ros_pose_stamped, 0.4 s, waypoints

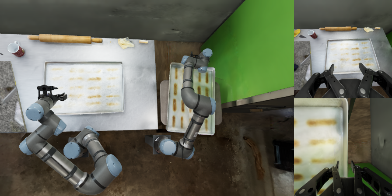R 742 -694 -28, 0 0 -100, 99 -10 0, 45. L 372 404 418, 45 -2 -89, 0 -100 2, 88. Camera 158 5 1632, 15 -14 -98, -2 -99 14
right_pose: {position: {x: 0.7417, y: -0.6938, z: -0.0278}, orientation: {x: 0.743, y: 0.669, z: 0.001, w: 0.000}}
right_gripper: {position: 0.0453}
left_pose: {position: {x: 0.3723, y: 0.4043, z: 0.4183}, orientation: {x: 0.972, y: 0.004, z: 0.233, w: 0.011}}
left_gripper: {position: 0.0876}

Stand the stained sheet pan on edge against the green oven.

right_pose: {position: {x: 0.7433, y: -0.6936, z: -0.0523}, orientation: {x: 0.743, y: 0.669, z: 0.001, w: 0.000}}
right_gripper: {position: 0.0456}
